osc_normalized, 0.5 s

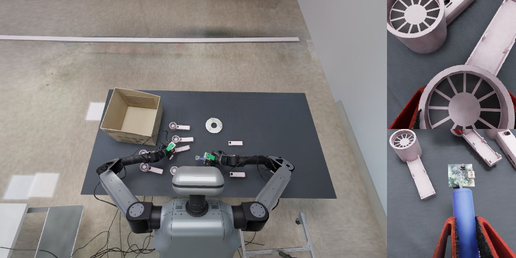R 316 -75 126, 20 68 -71, 96 -29 -1, 19. L 407 166 36, 41 -40 -82, -70 -72 0, 57. Camera 73 28 1246, 39 -2 -92, -1 -100 2

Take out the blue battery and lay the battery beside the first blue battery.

[0.000, 0.000, 0.000, 0.000, 0.000, 0.000, 1.00, 0.001, 0.005, -0.037, 0.004, -0.004, 0.005, -0.61]
